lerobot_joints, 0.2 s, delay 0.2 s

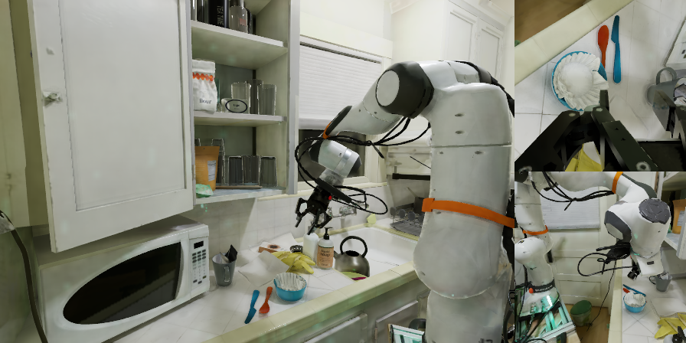R joints -32 1 -25 -126 40 110 -7, 375 -322 242, 38 47 -80, 83 20 52, 48. Camera 179 560 541, 39 -91 -10, -92 -39 0
{"j1.pos": -31.6, "j2.pos": 1.4, "j3.pos": -25.4, "j4.pos": -126.4, "j5.pos": 39.5, "j6.pos": 109.6, "j7.pos": -6.8, "grip.pos": 54}

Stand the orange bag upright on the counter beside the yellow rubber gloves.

{"j1.pos": -34.3, "j2.pos": 0.8, "j3.pos": -27.3, "j4.pos": -120.9, "j5.pos": 52.6, "j6.pos": 94.6, "j7.pos": 5.4, "grip.pos": 70}
